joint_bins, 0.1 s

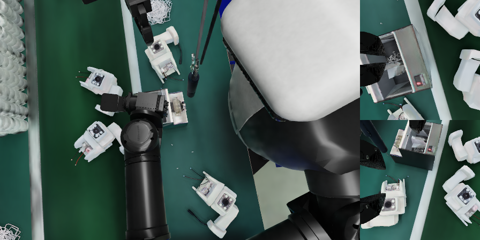R joints 69 -96 -71 -114 -153 73 -48, 295 -292 263, 0 24 -97, 26 -94 -23, 45. L joints 96 160 76 -108 160 13 69, 301 -70 154, 0 -14 -99, -28 -95 14, 12. Camera 245 91 894, -3 -16 -99, -99 15 0

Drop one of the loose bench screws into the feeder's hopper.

128 128 128 128 128 128 128 125 125 123 131 119 133 124 134 32
